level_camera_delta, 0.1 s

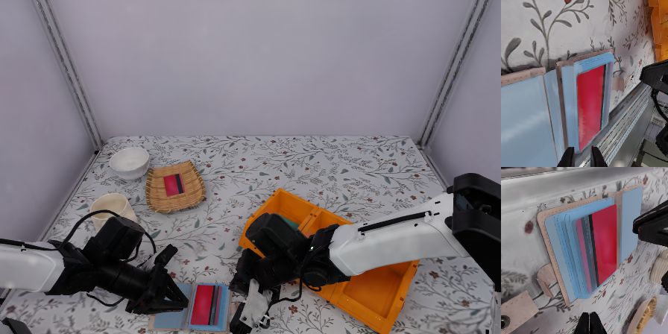R -44 617 342, -67 73 15, -71 -69 15, 0. L -154 627 310, 76 65 -5, 65 -76 -3, 12. Camera 668, -1 65 76, 100 2 0

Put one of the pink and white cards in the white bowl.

R500500500 L508510503499496501499
